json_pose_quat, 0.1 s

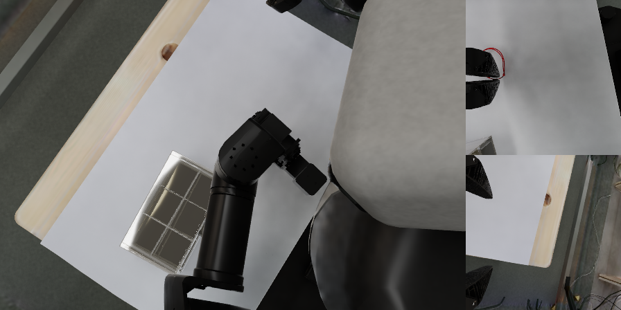R 370 -346 198, 54 14 -83, 25 -97 1, 92. L 206 -52 31, 1 0 -100, 22 98 0, 2. Camera 171 131 1032, 9 -15 -98, -85 -53 0
{"right": {"position": [0.370, -0.346, 0.198], "rotation": [0.035, -0.949, -0.123, -0.289], "gripper": 0.092}, "left": {"position": [0.206, -0.052, 0.031], "rotation": [0.003, 0.109, 0.994, 0.001], "gripper": 0.002}}

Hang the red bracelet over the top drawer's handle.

{"left": {"position": [0.207, -0.053, 0.049], "rotation": [0.003, 0.108, 0.994, -0.002], "gripper": 0.000}}
